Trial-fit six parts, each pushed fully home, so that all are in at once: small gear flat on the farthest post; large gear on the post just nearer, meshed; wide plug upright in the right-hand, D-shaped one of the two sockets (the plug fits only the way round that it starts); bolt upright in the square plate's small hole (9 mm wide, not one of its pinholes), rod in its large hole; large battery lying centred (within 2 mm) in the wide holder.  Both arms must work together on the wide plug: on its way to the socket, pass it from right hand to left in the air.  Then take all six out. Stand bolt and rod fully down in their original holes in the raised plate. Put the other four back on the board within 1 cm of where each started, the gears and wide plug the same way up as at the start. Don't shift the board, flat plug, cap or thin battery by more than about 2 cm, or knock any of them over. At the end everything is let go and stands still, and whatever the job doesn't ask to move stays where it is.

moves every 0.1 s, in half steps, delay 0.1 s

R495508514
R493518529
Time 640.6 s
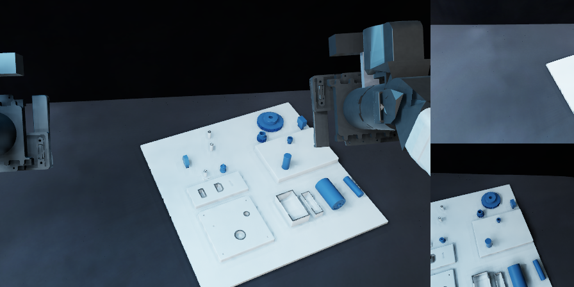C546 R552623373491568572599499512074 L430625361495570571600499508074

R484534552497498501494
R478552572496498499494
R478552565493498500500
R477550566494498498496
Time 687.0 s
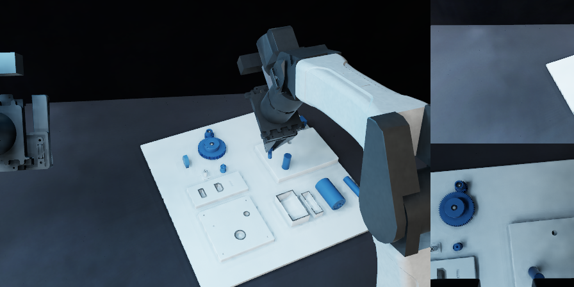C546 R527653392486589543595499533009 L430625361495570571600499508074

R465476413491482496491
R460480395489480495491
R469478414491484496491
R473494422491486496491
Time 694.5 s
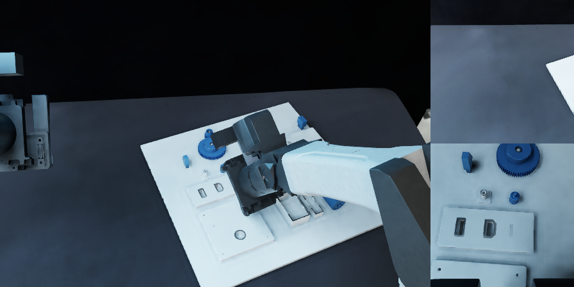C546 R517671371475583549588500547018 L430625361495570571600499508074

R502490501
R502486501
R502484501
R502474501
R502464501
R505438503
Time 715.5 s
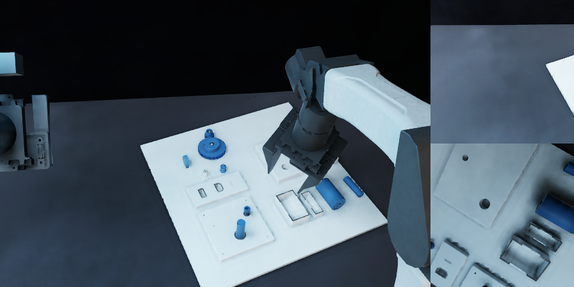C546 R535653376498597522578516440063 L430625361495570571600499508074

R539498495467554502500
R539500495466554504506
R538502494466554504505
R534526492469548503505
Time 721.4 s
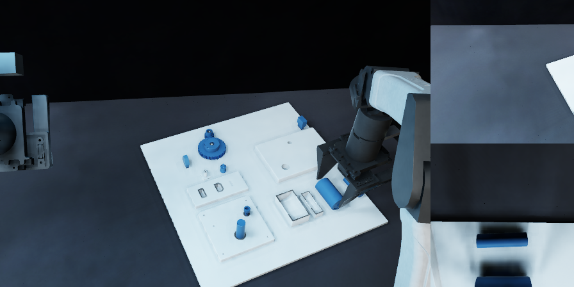C546 R560670383499600500542500409073 L430625361495570571600499508074

hold
hold
R500500500500500500460
R500500500500500500460
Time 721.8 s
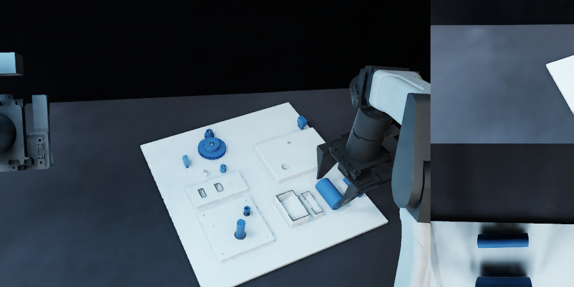C546 R560670383499600500543500410066 L430625361495570571600499508074

R500500500500500500460
R500500500500500500460
R500500500500500500460
R500500500500500500460
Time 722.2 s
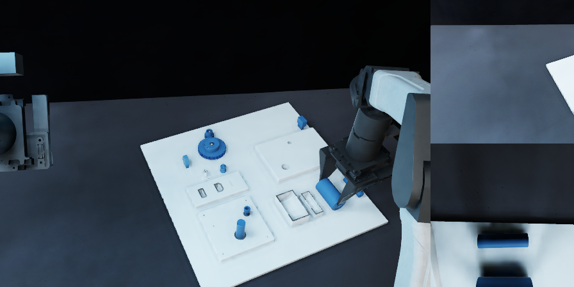C546 R560670383499600500543500410055 L430625361495570571600499508074

R499494502
R497486501
R497476501
R498468499
R498450496
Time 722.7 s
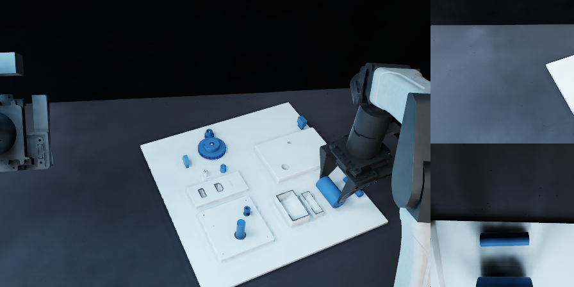C546 R560668383499600500543501410055 L430625361495570571600499508074

R495434494
R471432483494502498490
R444438469487502494490
R443454463486504493490
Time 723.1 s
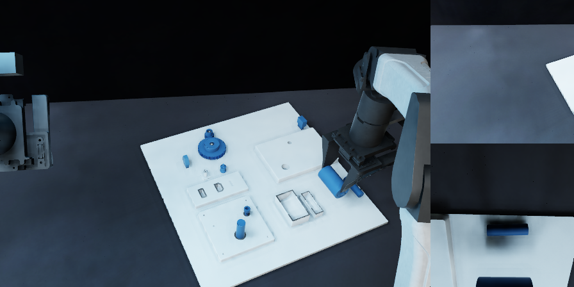C546 R560661384499600500543500410055 L430625361495570571600499508074

R424470458483504493490
R427484458483508493490
R434490462484510492490
R449492472488510492490
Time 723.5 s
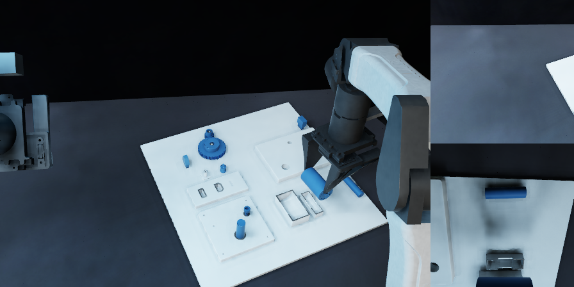C546 R549658379502600492544491411055 L430625361495570571600499508074

R462504481492510494490
R472516488492508494490
R476524489493508496490
R475526488493506496490
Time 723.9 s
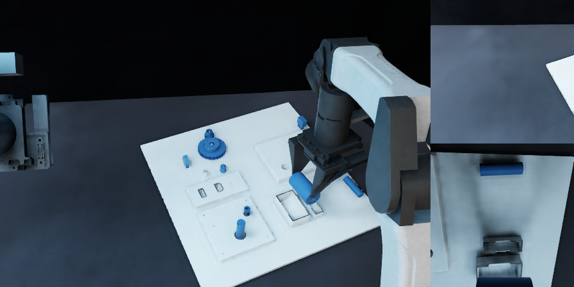C546 R544658377504599488542487410055 L430625361495570571600499508074

R475522488495504497490
R481526489495504497490
R487530491497504498490
R490532490
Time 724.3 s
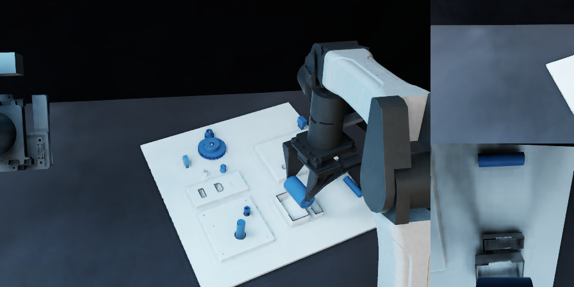C546 R542660376505599485542484410055 L430625361495570571600499508074

R490530493
R489524502
R488518507
R488516507
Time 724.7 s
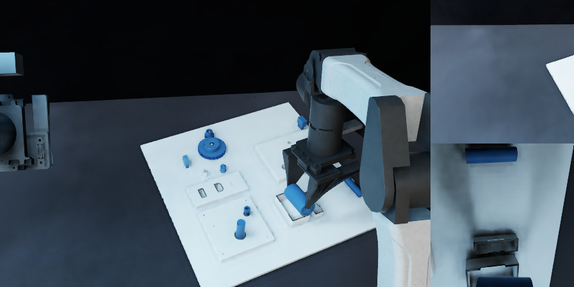C546 R542663374506598482541482411055 L430625361495570571600499508074

R489516505
R488514504
R489514502
R489512502
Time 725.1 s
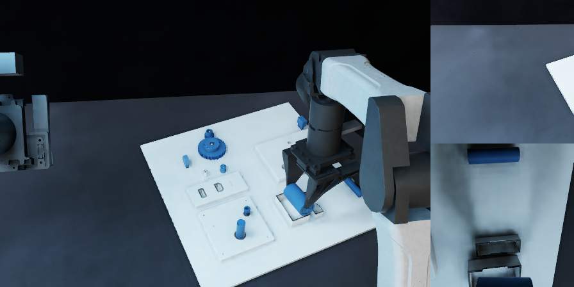C546 R542663374506598483541482410055 L430625361495570571600499508074

R492506504
R497502505
hold
hold
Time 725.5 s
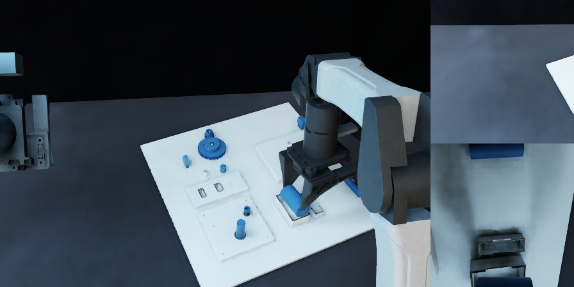C546 R540665375506599484540483410055 L430625361495570571600499508074

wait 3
R499502504503500499490
R498504513507500500490
R498506518509500501490
R498508518509500501490
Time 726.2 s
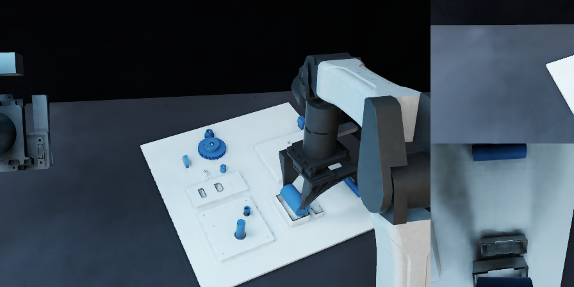C546 R540665376506599485540484410055 L430625361495570571600499508074

R497510515506500502490
R498512511
R496514509
R497518508503500499490
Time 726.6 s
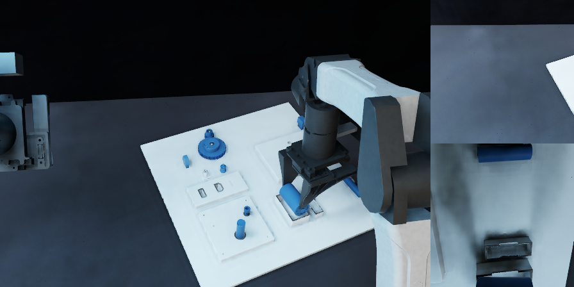C546 R540666376506599487540486409055 L430625361495570571600499508074

R499518509506500502490
R502518508509500504490
R501516506517500507490
R502506504522500510490
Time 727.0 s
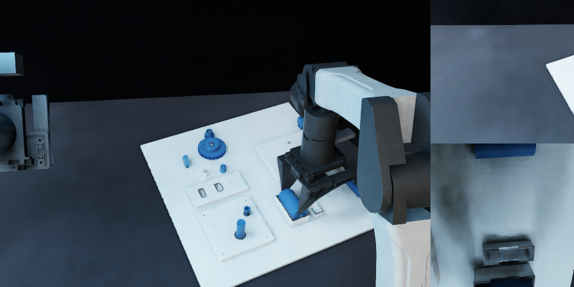C546 R540669375505599487540486409055 L430625361495570571600499508074

R502506504524500511490
R502508501521500512490
R502506501513498509490
R502506501507498507490
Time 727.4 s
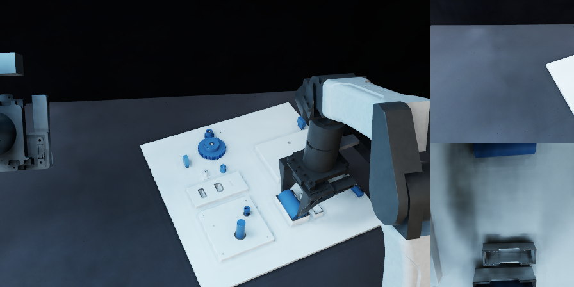C546 R540670375502600498540497408055 L430625361495570571600499508074

R502504501504498505490
R502504501
R503504502
R503504502
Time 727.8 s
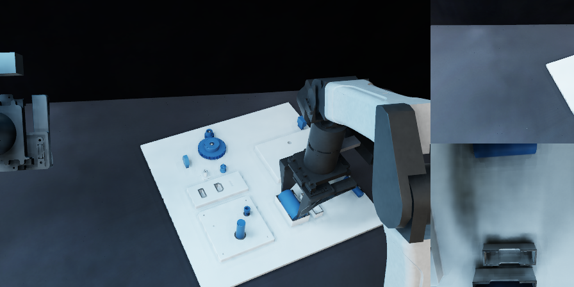C546 R540670375501600499540499408055 L430625361495570571600499508074

R502504501
R502504501
R502504501
R502504501
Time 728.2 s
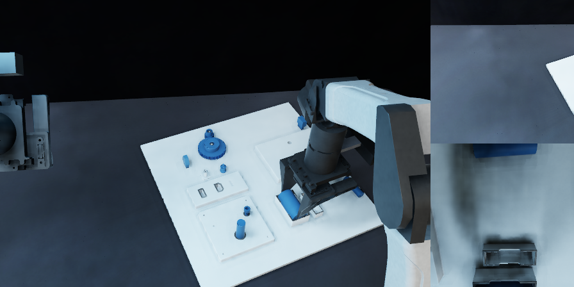C546 R540670375501600500540499408055 L430625361495570571600499508074

R502504501
R502504501
R502504501
R500500500500498500490
R498496499500500500490
R498496499500500500515
R498494499500500500515
R500492500500500500515
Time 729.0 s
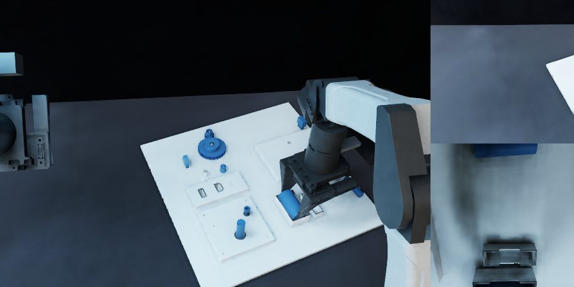C546 R540670375501600500540499408062 L430625361495570571600499508074

R500492500
R500490500
R500488500
R500480500
R500472500
R502444501
R502418501503498499500
R507412514513486495500
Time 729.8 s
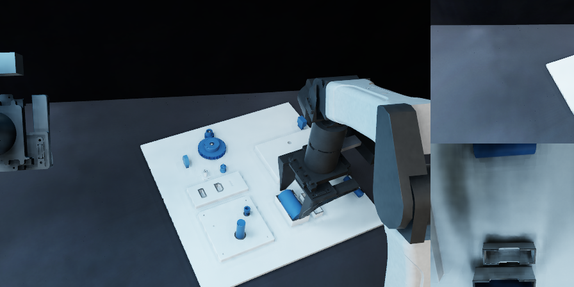C546 R540668375501600500540499408069 L430625361495570571600499508074

R514420519521476490500
R521436519528468487494
R523446527535462485494
R522454539540458484494
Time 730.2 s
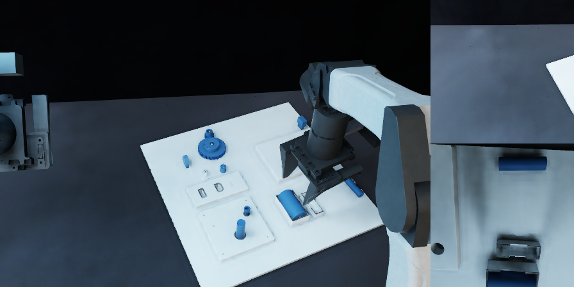C546 R542662378503600507547504412063 L430625361495570571600499508074

R523462545543456483500
R522468546543456483494
R521468551545456484500
R521464555546456485495
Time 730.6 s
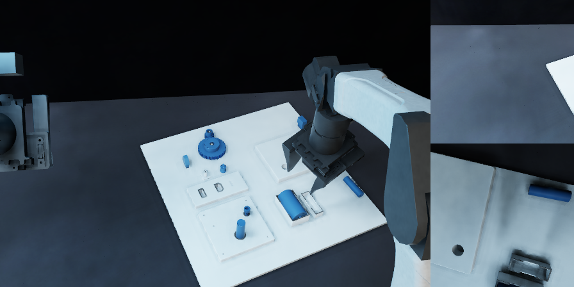C546 R544661382507597523563514424058 L430625361495570571600499508074

R521460558549456485500
R523458559549456485495
R527456560550458483500
R528454562550458483495
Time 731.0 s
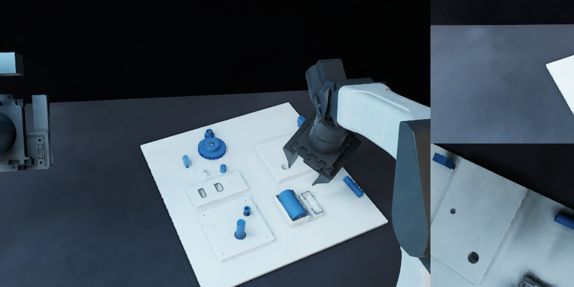C546 R546662387505591540578521441052 L430625361495570571600499508074

R525454563549458485500
R521452562549456485495
R519450561551456486500
R518448558551454486500
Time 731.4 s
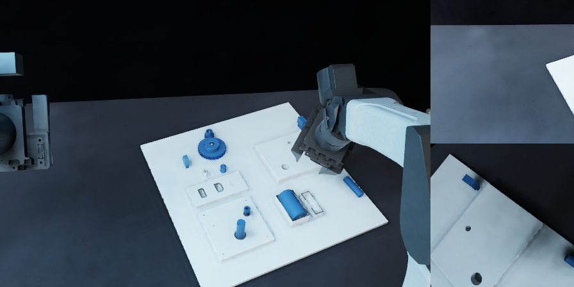C546 R550663393503583556589524460045 L430625361495570571600499508074

R516446559551454486500
R514444561551454486495
R513444559552452487495
R513444559552452487494
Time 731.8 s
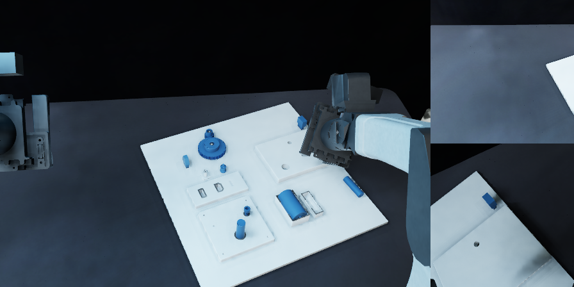C546 R553663399495572569595524482039 L430625361495570571600499508074

R514446558552452484500
R511450556550454483494
R509456554548454482500
R510474550546452483500
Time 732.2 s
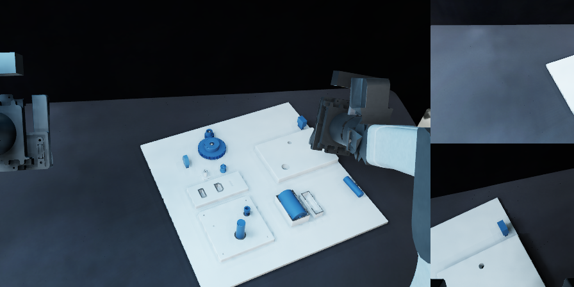C546 R556659406484556581598520505033 L430625361495570571600499508074

R512492549543452483500
R512510542537458484500
R507512536531464487500
R501506530528468487500
